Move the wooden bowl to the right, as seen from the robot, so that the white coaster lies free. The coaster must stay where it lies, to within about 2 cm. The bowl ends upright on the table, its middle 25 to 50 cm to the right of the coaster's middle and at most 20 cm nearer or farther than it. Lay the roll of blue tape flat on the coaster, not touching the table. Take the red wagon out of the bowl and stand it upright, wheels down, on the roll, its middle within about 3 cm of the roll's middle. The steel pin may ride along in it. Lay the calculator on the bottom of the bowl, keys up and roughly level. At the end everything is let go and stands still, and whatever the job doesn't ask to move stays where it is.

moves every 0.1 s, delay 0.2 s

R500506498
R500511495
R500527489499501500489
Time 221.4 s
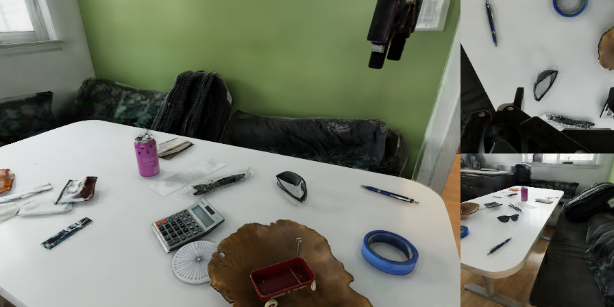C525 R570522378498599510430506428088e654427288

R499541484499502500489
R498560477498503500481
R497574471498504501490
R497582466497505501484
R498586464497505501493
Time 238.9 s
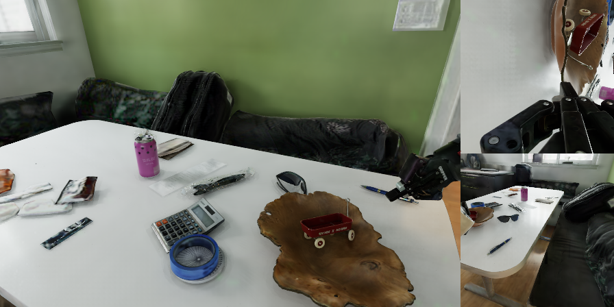C525 R588589376419559501441419499000e710477342

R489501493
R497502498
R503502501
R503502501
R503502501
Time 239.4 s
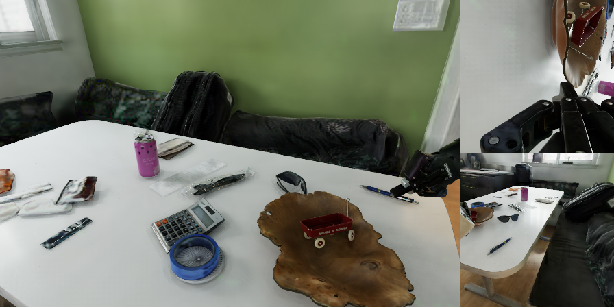C525 R589588377419558501442419499000e712476338

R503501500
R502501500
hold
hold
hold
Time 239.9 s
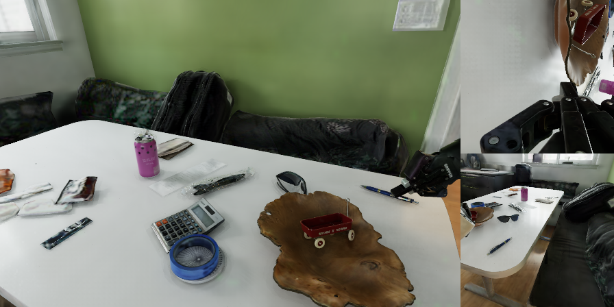C525 R590588378419559502441419499000e712476338

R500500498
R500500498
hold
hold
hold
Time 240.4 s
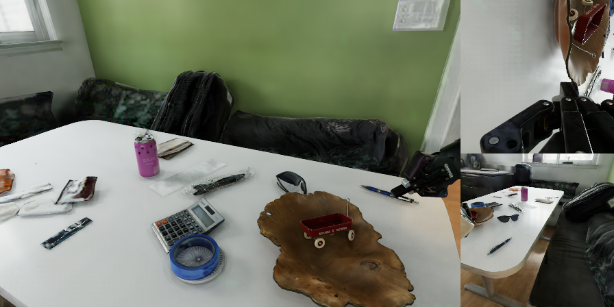C525 R590589378419559502441419500000e712476338

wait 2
R497496499501497499514
R494492498502493498505
R485483495505483495516
R477476491508474493508
R469475488511463488526
R466477486513456484516
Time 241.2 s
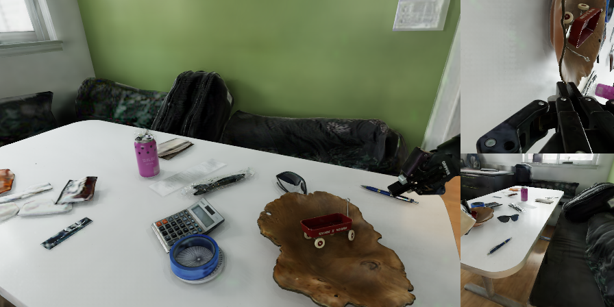C525 R587586377419558499442419493012e709473339

R465484486515450481526
R465488488517448479518
R467490491518448480521
R468490494519448481512
R469491496519448482522
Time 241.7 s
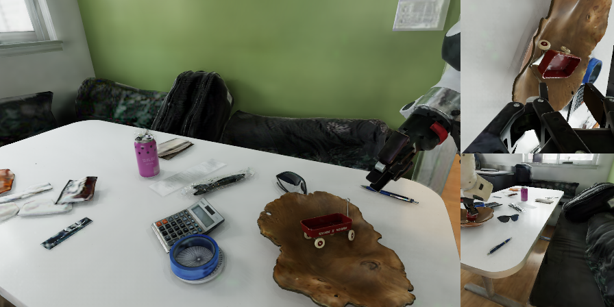C525 R571578370436571470449432448045e683453344

R469491498519449483513
R468498499518449483518
R467506499517450484510
R469516500515455486508
R472523501512460488500
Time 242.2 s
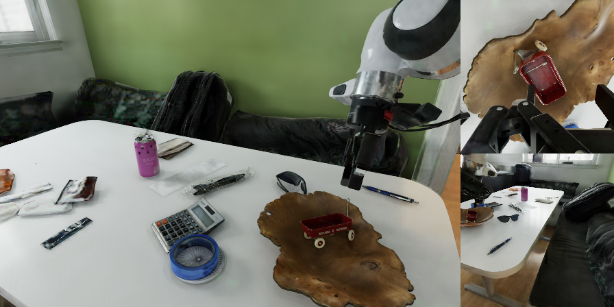C525 R558578365477589461487457410071e653445345

R480522502507471491500
R485520503503479494500
R492513505500488497500
R496507505498494498500
R498502505497497499500
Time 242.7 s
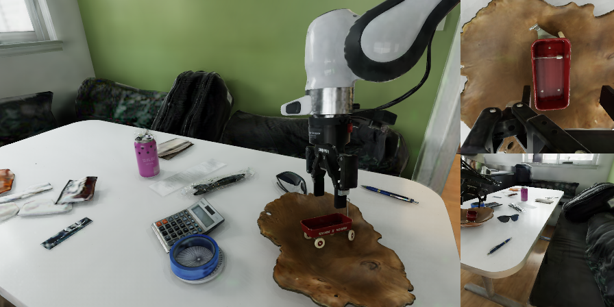C525 R549585363504596473522473406076e635448347

R498499504497497499500
R497498502497497499500
R497498501498497499500
R496499500498497500500
R497500500
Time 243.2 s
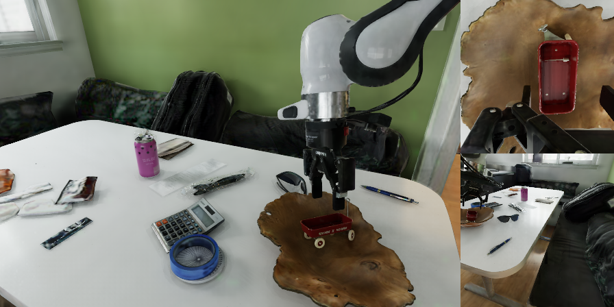C525 R549587364506596473524472407076e633450348

hold
hold
hold
hold
hold
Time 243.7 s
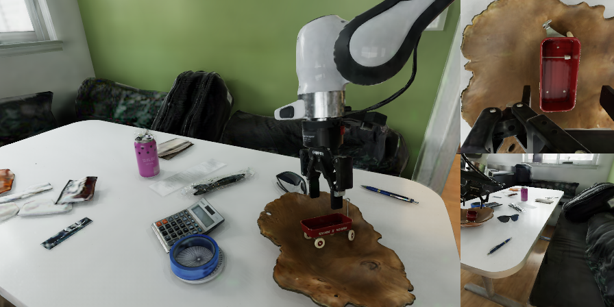C525 R548586364507596472526471408076e633451349

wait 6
R501503498
R501507498502500501500
R501516495504500501500
R502524494505500502500
R502530493506500502500
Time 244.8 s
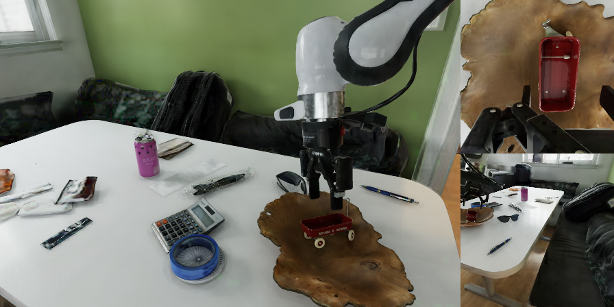C525 R548587364507596471526470408076e632452349

R502532493505501502500
R500528494504501502500
R499524495503502502500
R498517497503502502500
R498512499503502501500
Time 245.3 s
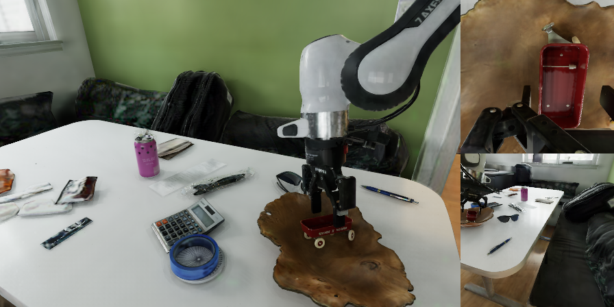C525 R549595362507596474528473408076e630453350

R497508499503502501500
R497506500502502501500
R497505500502502502500
R497505501502502502500
R498504500502502501460
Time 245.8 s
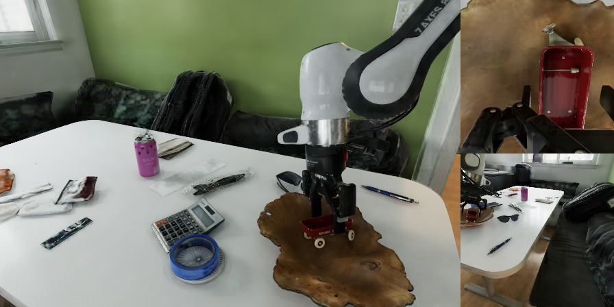C525 R550598361507596475528474408076e629455351

R500503499501501501460
R500502499500500501460
R501500500500500500460
R501493500500500500460
R500487500500500500460
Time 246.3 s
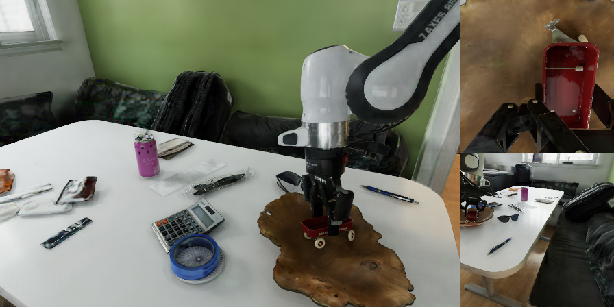C525 R549599361505597476527476407051e629455351

R492470499501499500460
R485455497502498500460
R469444495503497500490
R458439492505495499490
R444452489506493499490
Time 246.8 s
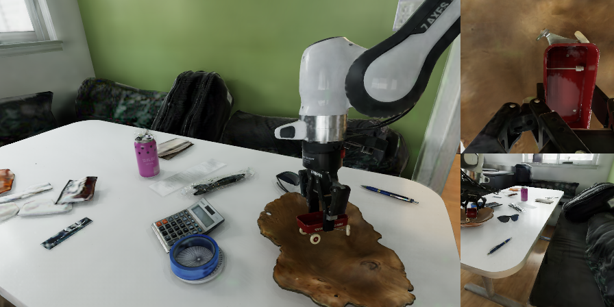C525 R546596361503597477528477407050e629454351

R433469486507492499490
R424485484507491499490
R419498486508491499490
R416506488507491499490
R414511490507491499490
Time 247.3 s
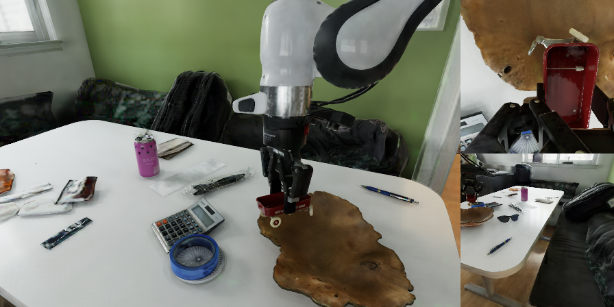C525 R525581356500599486536487408050e622451344

R415513492506492499490
R415513494506493499490
R428514496504495498490
R440515498503496498490
R461520501502498497490
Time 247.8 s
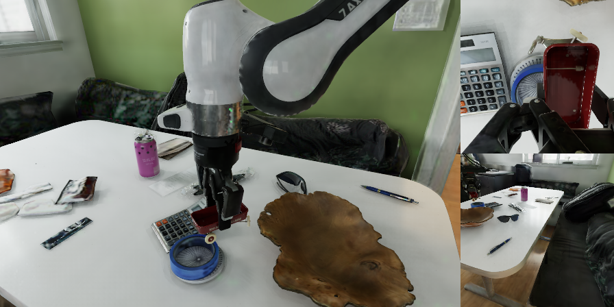C525 R492584349498600498547499412050e601465340

R476524504501499497490
R488522505
R493517504
R495508503
R495500501
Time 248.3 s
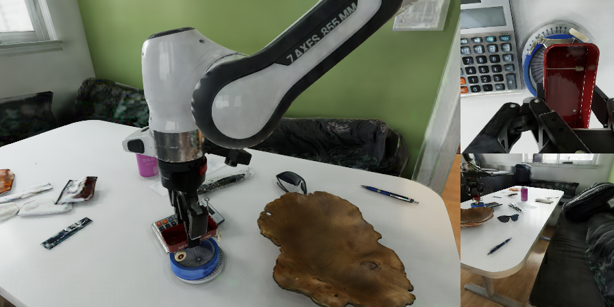C525 R480592348498600500549501413050e590478338

R495496500
R496496500
R497496500
R498496500
R498497499
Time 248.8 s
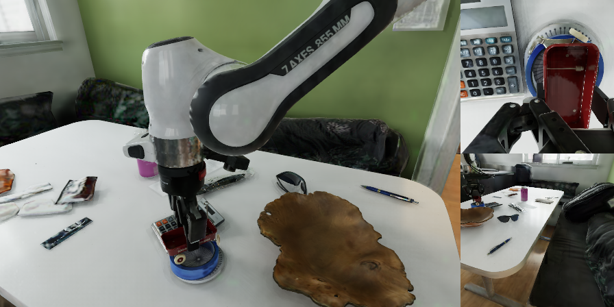C525 R480594349498600500549500413050e589480338

R499498499
hold
hold
hold
hold
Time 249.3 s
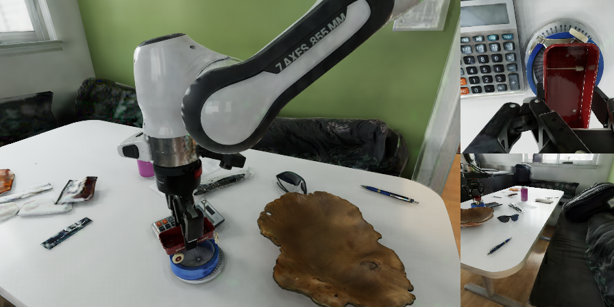C525 R479593349500600501549501413050e588481337

hold
R500499498
R500499498
R500499497
R500500495
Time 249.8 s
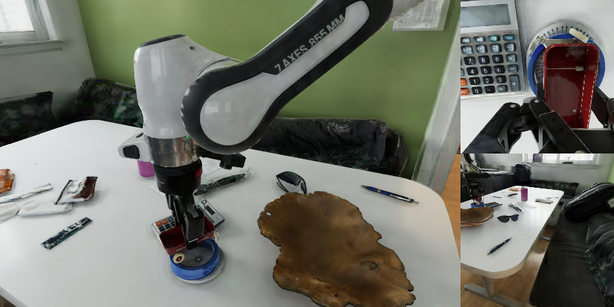C525 R479594349501600501550500413050e588481337

R499500494
R499501492
R499501493
R500501495
R500500497
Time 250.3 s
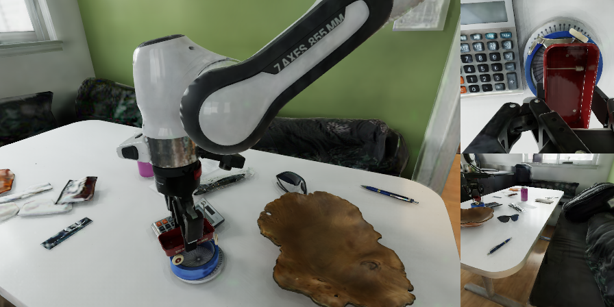C525 R479594348501600500550500413050e588481337

hold
hold
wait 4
R501500499500501500522
R501500499500501500522
R501500499500501500522
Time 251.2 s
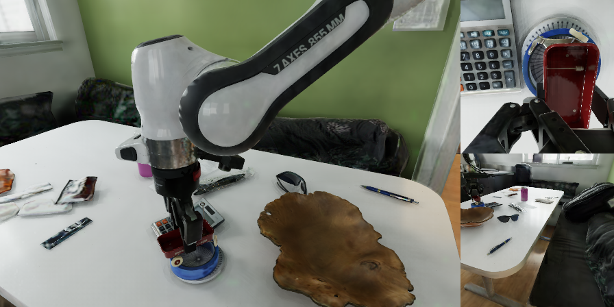C525 R478594347501600500550500414050e588481337

R501500499500500500515
R501494499500500500506
R501488499
R502470500
R503454501500501500500
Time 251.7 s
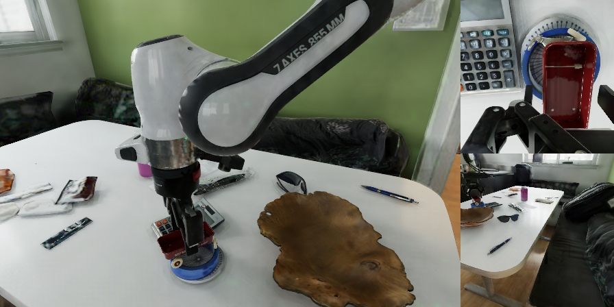C525 R478594347500600500550499413072e588480337

R515442504497506501491
R527436506495510502491
R545450509491515503488
R560466512489519503500
R577486513486526505492
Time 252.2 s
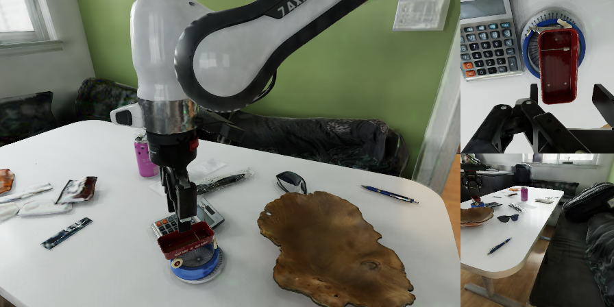C525 R477581346497600496545498411062e591474336

R588499514483532507500
R598506514480538508493
R604507514479541509500
R606506513479543509492
R606505512479543509500
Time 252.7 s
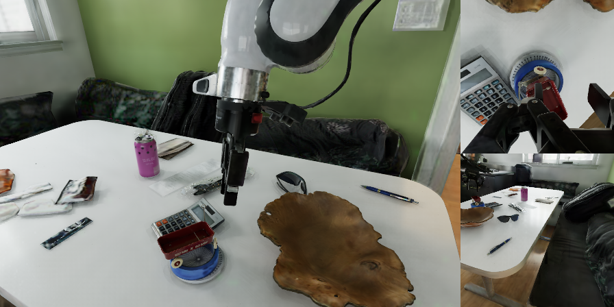C525 R502574353483595473508474404052e616457345

R604505512480542509493
R602505513480542509500
R599506514480541509493
R594506513480540510495
R586511513481538512494
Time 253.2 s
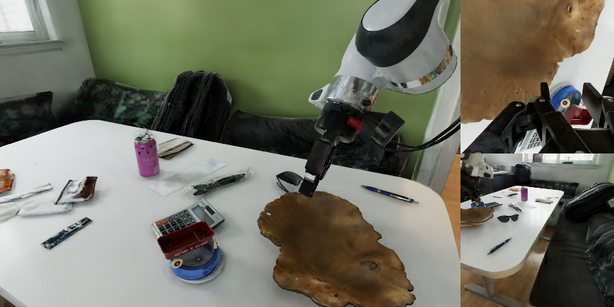C525 R536576359457582462464445424042e646449349

R579515513481537513500
R562520511485531513500
R548524510488526512500
R528522508493517510500
R515518506496511508500
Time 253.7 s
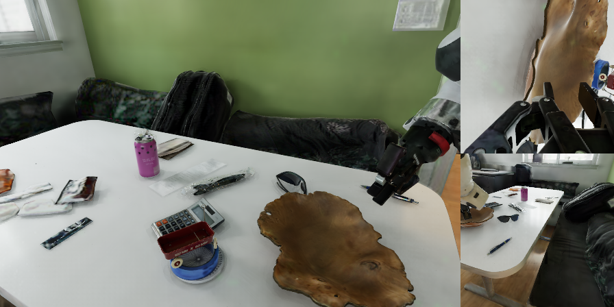C525 R575584366432567471439426471035e684455347

R503509505499506505500
R498503505502503503500
R497499506503501502500
R499499507504500501500
R500499507504500501500
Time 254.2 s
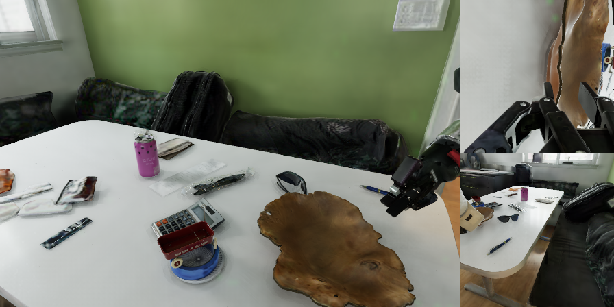C525 R581590366424560475442420486035e696465347

R500499507504500501500
R499498506503500501500
R499498504
R499498503
R499499502
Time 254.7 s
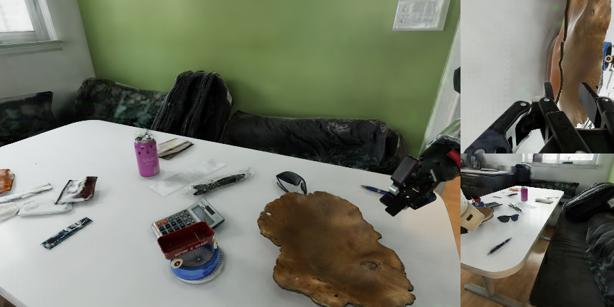C525 R581590367424561476442420484035e696466347

hold
hold
hold
hold
hold
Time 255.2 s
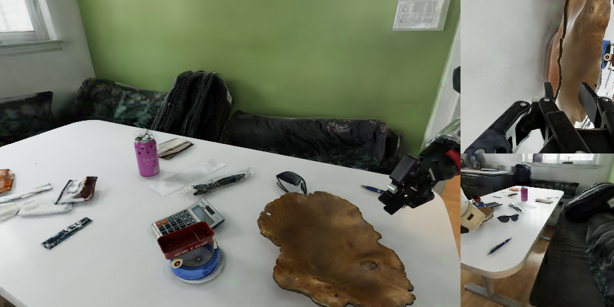C525 R580590368423560477442420483035e697466348

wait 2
R497502498
R494505497
R484511493
R475518490
R469524487
R467528487
R469528490
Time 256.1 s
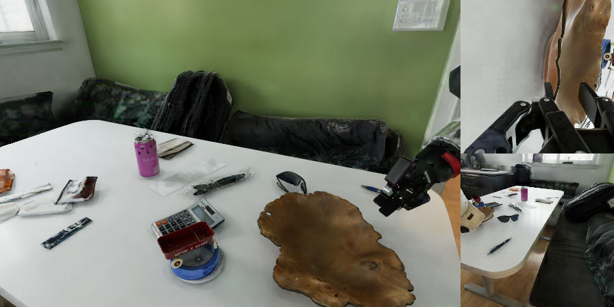C525 R578591367423560478442420483035e697469349

R471528493
R477524496
R482520497
R489515499
R495511500
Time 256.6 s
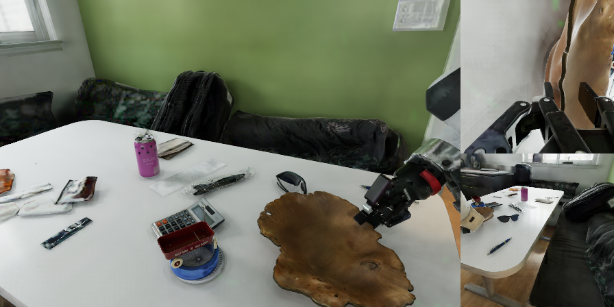C525 R566599363423560477442420483035e691481360

R498508501
R500507500
R501507500
R501507499
R500506499500499499465
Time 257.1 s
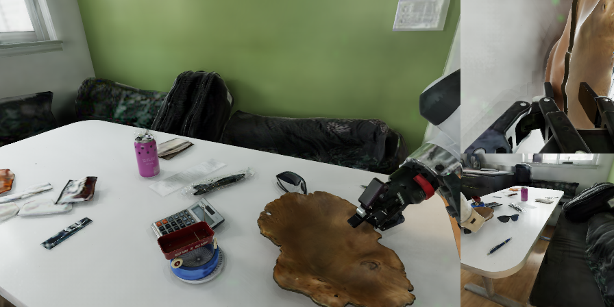C525 R564600363423559477443419484035e691485362

R499504499500499499465
R499502499500499500468
R499501500500500500478
R499495499500500500488
R498487499500500501490
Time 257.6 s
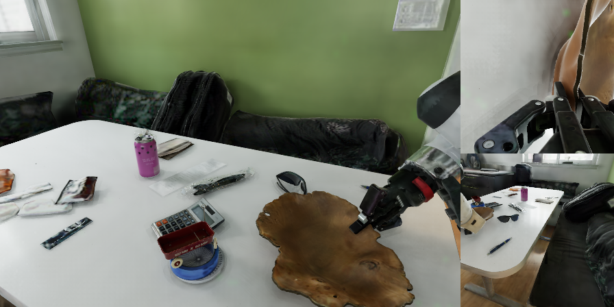C525 R565602363424561477442420483011e689485363

R503482499500501501490
R509477500500503501490
R523476500500506501490
R537477499499510501490
R551480502499513501490
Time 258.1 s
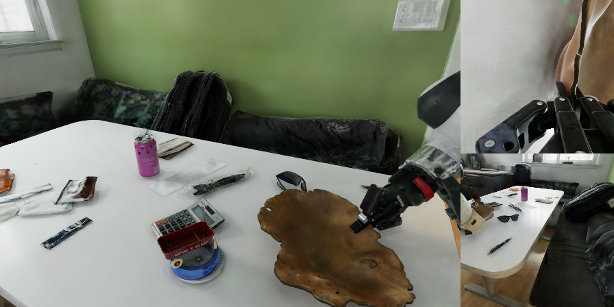C525 R565602364424561479441421483010e691485361

R559481505499516502490
R561482512499516502490
R559483518500516502490
R554485521500515502490
R549486522500513502490
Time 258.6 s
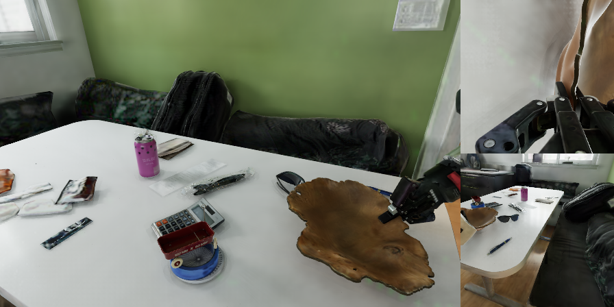C525 R584600369421561493439421495010e707484349

R539488517499510502490
R531488512499507502490
R518494503499503502490
R509500498
R502502495499499503490
